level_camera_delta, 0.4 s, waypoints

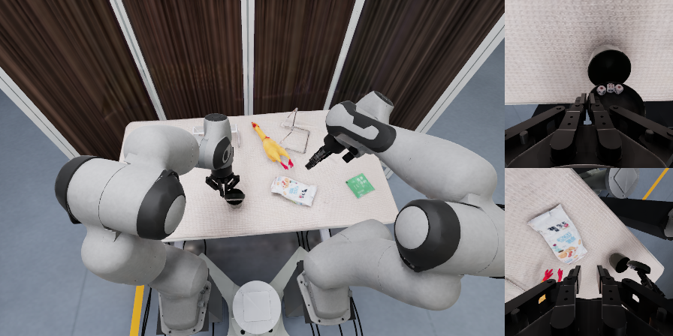R 216 871 557, -47 87 -11, -64 -43 -64, 22. L -107 978 495, 1 95 -31, 100 1 6, 4. Camera 1113, 0 85 53, 100 0 0

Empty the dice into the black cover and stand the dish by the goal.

R500500500500500500499 L501505506495500500496
